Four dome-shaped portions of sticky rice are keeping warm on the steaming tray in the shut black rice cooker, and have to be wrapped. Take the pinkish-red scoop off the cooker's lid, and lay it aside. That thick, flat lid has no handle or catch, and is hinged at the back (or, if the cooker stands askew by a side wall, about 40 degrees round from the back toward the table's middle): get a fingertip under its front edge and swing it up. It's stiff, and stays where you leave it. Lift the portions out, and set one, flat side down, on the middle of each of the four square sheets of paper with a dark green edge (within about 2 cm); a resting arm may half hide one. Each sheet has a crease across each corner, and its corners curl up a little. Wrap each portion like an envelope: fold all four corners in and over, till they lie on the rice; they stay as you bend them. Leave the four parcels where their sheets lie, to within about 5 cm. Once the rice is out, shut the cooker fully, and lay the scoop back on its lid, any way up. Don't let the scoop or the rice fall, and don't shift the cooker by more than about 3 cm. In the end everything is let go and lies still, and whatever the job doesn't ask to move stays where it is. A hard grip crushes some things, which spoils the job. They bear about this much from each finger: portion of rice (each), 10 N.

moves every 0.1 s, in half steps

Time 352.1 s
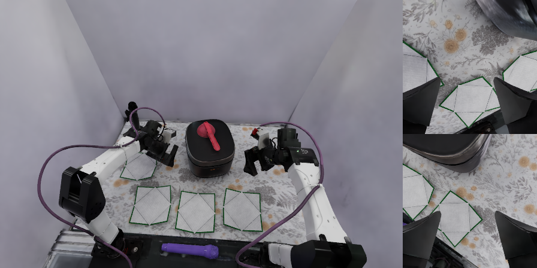C549 R554655341458573553583509554092 L458681359534589530584486447092

R471486546507514497495
R441472588512526496495
R406458618515530496490
R392444632521534498493
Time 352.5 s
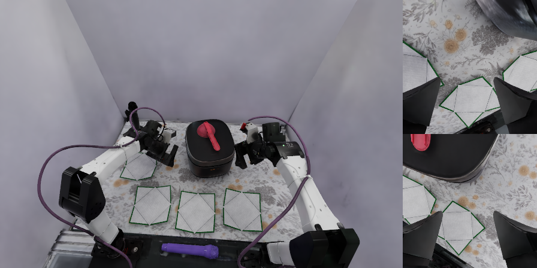C549 R543654350462574555586505551084 L458681359534589530584486447092

R395440627520536499489
R396440618520536499493
R400446609514532497489
R403456598511530495492
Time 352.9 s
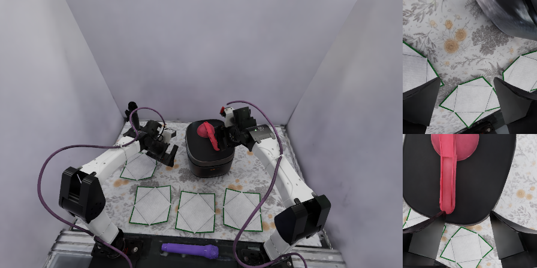C549 R524647368470571564591500543072 L458681359534589530584486447092

R411456589511526498490
R420456576513522499495
R441456564518516505495
R454456556523512509500
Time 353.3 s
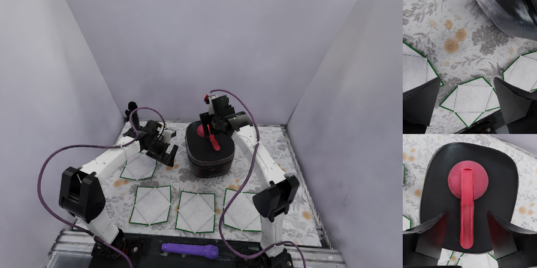C549 R510643381474567570593498537064 L458681359534589530584486447092

R483480525513508506500
R498492510509504504500
R499492504507502505500
R499492502505502503500
